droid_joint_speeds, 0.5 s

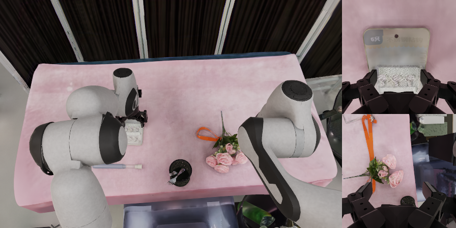R joints 1 -39 2 -153 4 115 52, 338 -220 292, 0 3 -100, -100 9 0, 85. L joints 9 31 -10 -118 8 138 -49, 543 242 16, -18 0 -98, -4 -100 0, 75. Camera -13 54 1158, 47 1 -88, 0 -100 -1

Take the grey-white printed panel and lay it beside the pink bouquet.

[0.07, 0.25, 0.21, 0.06, 0.22, 0.31, 0.47, 0.00, -0.07, -0.14, -0.01, 0.02, -0.13, -0.15, -0.33, 0.23]
